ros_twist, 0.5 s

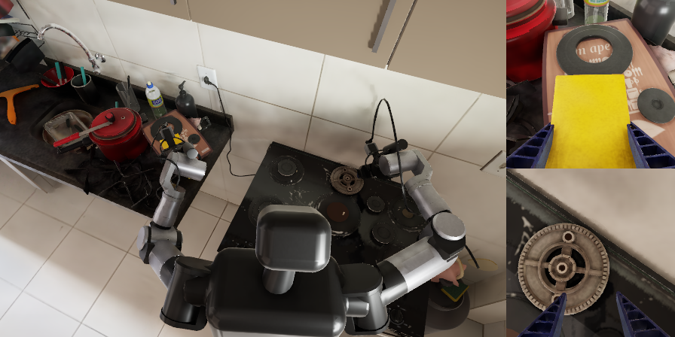R 528 -375 76, 45 13 -88, 28 -96 0, 52. L 562 405 167, 72 41 -56, 50 -86 2, 72. Camera -165 38 1162, 54 4 -84, 5 -100 -1

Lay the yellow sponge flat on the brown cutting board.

right_twist: {linear: {x: 0.000, y: 0.000, z: 0.000}, angular: {x: 0.00, y: 0.00, z: 0.00}}
right_gripper: {position: 0.052}
left_twist: {linear: {x: 0.001, y: 0.001, z: -0.053}, angular: {x: -0.01, y: 0.00, z: 0.00}}
left_gripper: {position: 0.094}
